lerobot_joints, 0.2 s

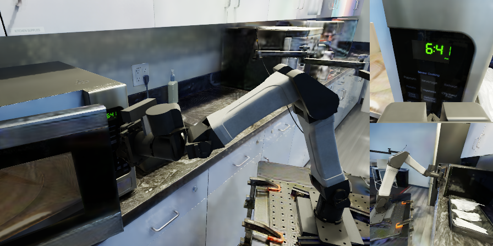R joints 23 113 79 23 36 6, 555 129 165, 96 -24 -15, -24 -97 2, 0. Camera 227 605 503, 27 -87 -41, -96 -29 -1
{"j1.pos": 22.9, "j2.pos": 112.9, "j3.pos": 79.4, "j4.pos": 22.6, "j5.pos": 36.4, "j6.pos": 5.6, "grip.pos": 0}

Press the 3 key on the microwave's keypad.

{"j1.pos": 22.9, "j2.pos": 113.0, "j3.pos": 79.5, "j4.pos": 22.6, "j5.pos": 36.6, "j6.pos": 5.5, "grip.pos": 0}
